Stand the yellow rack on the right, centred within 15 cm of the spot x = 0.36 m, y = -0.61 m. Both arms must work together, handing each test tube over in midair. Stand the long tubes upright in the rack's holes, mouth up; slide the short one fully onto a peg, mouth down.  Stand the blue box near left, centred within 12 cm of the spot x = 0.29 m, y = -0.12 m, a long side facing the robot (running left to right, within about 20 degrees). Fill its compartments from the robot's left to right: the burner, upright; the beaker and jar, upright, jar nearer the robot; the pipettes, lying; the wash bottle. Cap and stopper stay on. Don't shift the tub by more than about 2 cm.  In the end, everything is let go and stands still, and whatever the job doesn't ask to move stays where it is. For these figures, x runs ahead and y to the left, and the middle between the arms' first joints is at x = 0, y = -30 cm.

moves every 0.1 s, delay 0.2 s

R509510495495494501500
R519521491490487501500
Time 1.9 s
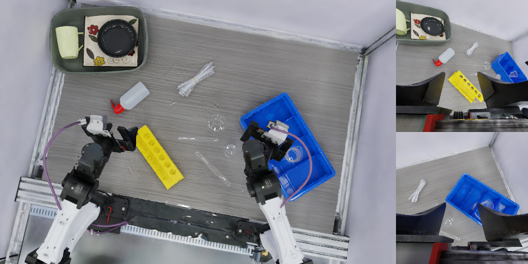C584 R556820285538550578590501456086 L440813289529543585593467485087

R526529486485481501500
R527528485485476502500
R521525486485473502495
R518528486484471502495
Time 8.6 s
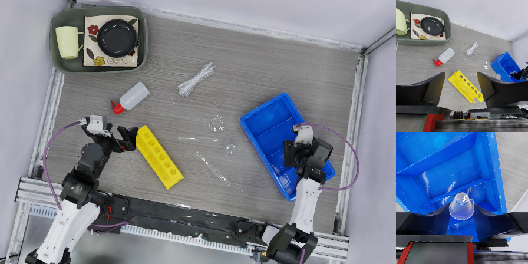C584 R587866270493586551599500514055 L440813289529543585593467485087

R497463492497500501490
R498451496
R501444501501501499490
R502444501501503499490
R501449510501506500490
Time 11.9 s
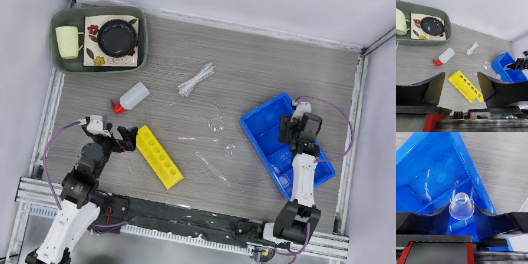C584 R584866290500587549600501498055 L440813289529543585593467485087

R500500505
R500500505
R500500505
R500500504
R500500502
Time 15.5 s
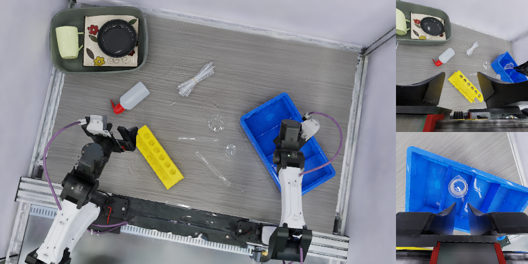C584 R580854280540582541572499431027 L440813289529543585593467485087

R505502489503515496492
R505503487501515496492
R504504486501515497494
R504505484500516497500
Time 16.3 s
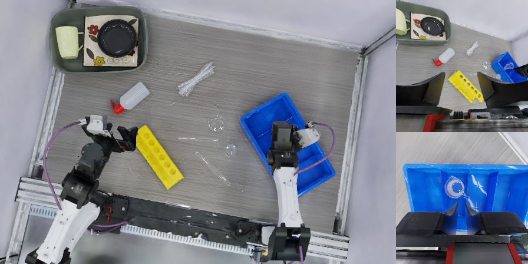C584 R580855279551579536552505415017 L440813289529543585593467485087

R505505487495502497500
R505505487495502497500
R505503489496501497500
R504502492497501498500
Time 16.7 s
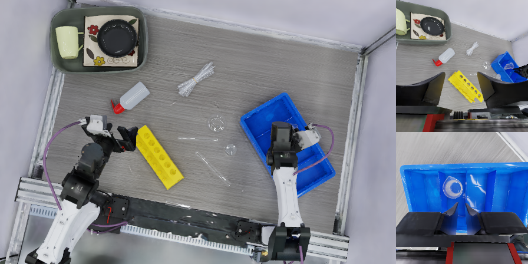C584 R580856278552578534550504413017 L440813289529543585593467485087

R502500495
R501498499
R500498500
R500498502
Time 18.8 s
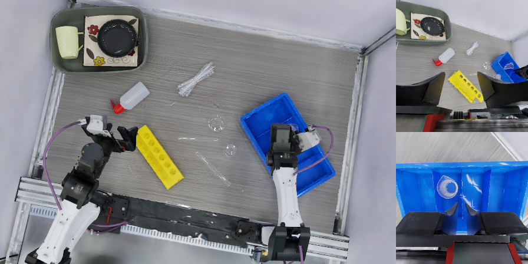C584 R581857276555578532549501413017 L440813289529543585593467485087

R500531500498498500500
R500530498497498500500
R500526497496499500500
R500528493494499501500
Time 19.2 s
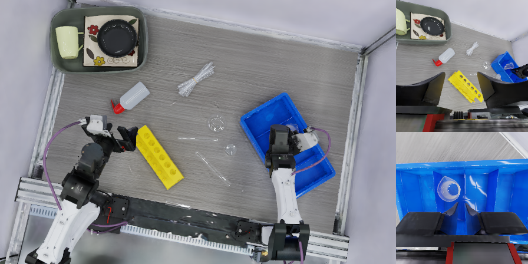C584 R581862278555576536549505413017 L440813289529543585593467485087

R499532490493499501500
R498535488491499502500
R499532486491499502500
R499528486491499501500
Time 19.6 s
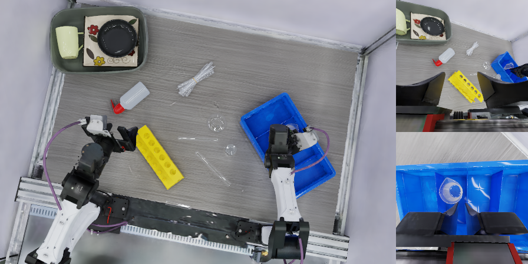C584 R582864279555574538550507413017 L440813289529543585593467485087

R499528485491499501500
R499526485491499501500
R500524484491499501500
R500522484491499501500
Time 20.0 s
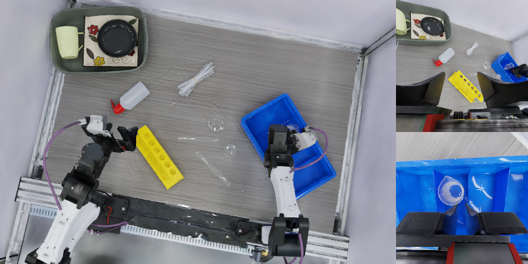C584 R581867280555575537550507413016 L440813289529543585593467485087

R500522484491499501500
R499521484491499501500
R500521484491499501500
R500520484491499501500
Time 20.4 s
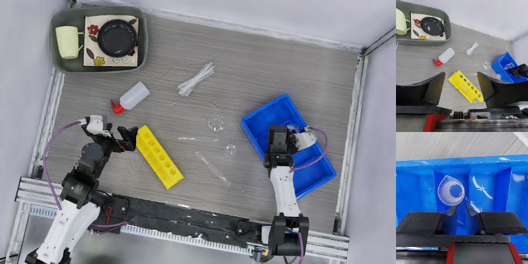C584 R581867280555575538550507414016 L440813289529543585593467485087

R500515486492499501500
R500508490495500500500
R500501496
R499497501
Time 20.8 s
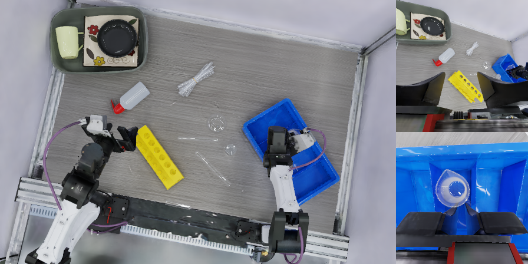C584 R581873276554578532550501414016 L440813289529543585593467485087

R500497502
R500497502
R500497502
R500497503
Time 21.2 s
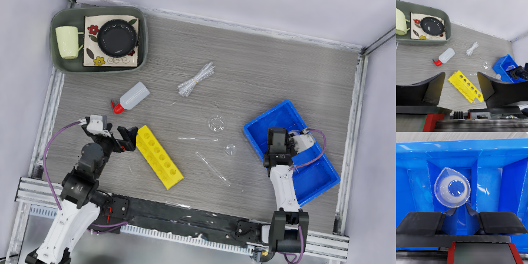C584 R582873275554578531550500414016 L440813289529543585593467485087

R500497503
R500497503
R500497502
R500497502
R500497502
R501497502
R501497502
R501497502
R501497502
R501497502
R498486495499500500500
R495474489496500500500
R496456494498500500500
R496444502502499500500
R500453503503498500500
R504468497503497500500
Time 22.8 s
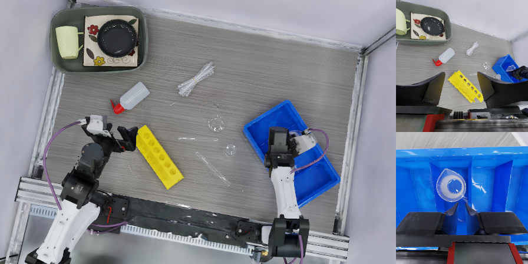C584 R581868273554579529550497413016 L440813289529543585593467485087

R506488490
R507498489499497500500
R507504491498497500500
R503508493498497501500
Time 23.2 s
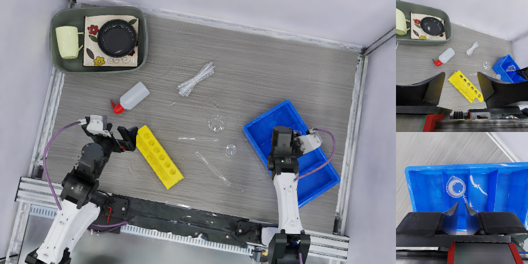C584 R582854273554577533550502414016 L440813289529543585593467485087

R502509495498497501500
R502508495499497502500
R503507495500498502500
R504506495501498502500
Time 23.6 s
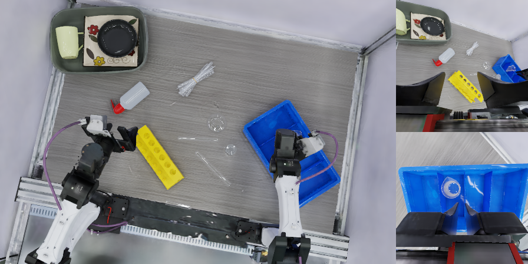C584 R584855271555577532551499414016 L440813289529543585593467485087

R501506498501497502500
R499506501502497502500
R497505505502496503500
R497504506502497503500
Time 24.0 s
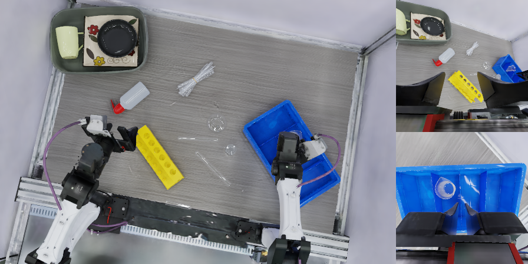C584 R586855268556577530550498413016 L440813289529543585593467485087

R497504507503497503500
R497503507503497502500
R497503506503497502500
R498502504
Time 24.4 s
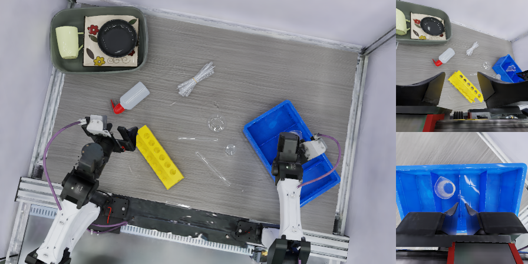C584 R586856268555578531551498414016 L440813289529543585593467485087

R499500503
hold
hold
hold
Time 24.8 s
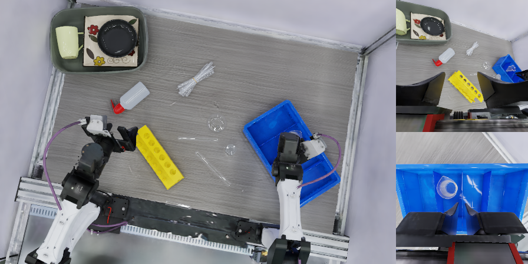C584 R585856269553578533553501415016 L440813289529543585593467485087

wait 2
R501509504502501499500
R502517510504501499500
R502525507503501499500
R502526506
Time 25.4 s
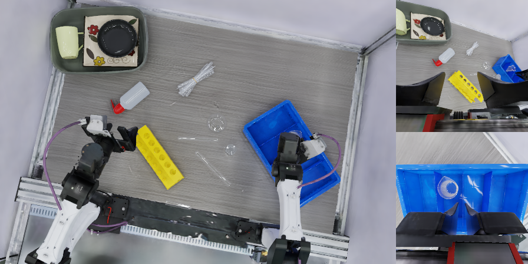C584 R585857269553578534553502415016 L440813289529543585593467485087

R502526503500501500500
R502522503
R502515503
R501513503499501500500
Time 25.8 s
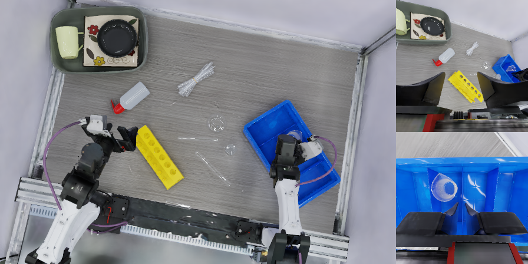C584 R585865269553577535553502415016 L440813289529543585593467485087

R501512501
R501514500
R500515498
R500515499497501500500
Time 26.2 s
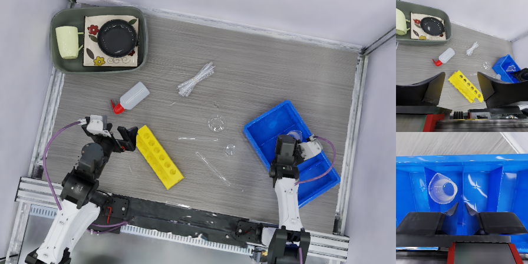C584 R586868270553577535553503415016 L440813289529543585593467485087

R500514499
R501511500
R501508500
R501506501
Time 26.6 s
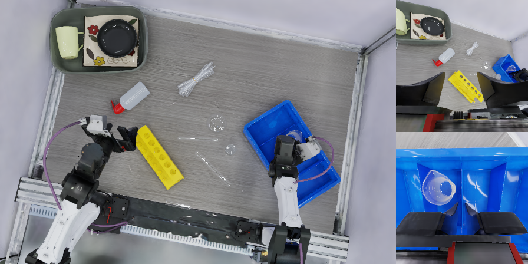C584 R585870269553578534553501415016 L440813289529543585593467485087

R501505500
R501506500
R500506499
R501505499
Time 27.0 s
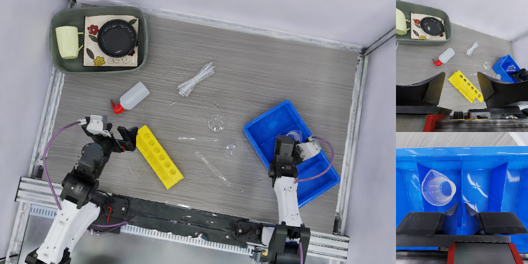C584 R585871269553578534553502415016 L440813289529543585593467485087

R501502499
R501500500
hold
hold
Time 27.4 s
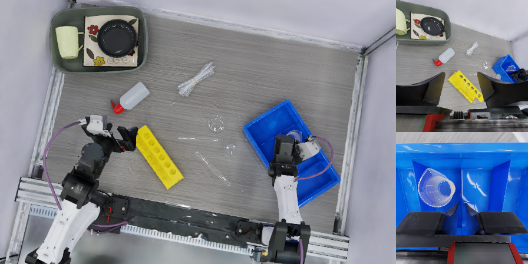C584 R585873269553578533553500415016 L440814289529543585593467485087

R501500500500501499484
R501500500500501499484
R501500500500501499491
hold
hold
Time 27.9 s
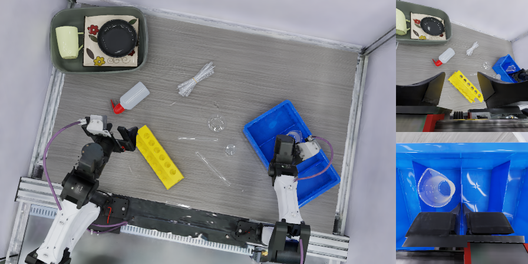C584 R585873269553578533552500415002 L440814289529543585593467485087

hold
R502487506500498500499
R502474512499496500499
R505468525500491500499
R507463538501485499499
R507467539504485499499
R507473546504481499499
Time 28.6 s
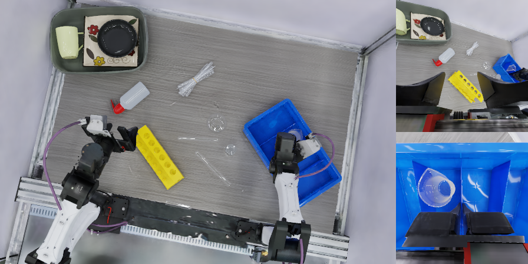C584 R586870270552580531554497416002 L440814289529543585593467485087

R507478551504477500499
R506480549505479500499
R507478556508477500499
R506476560509474500499
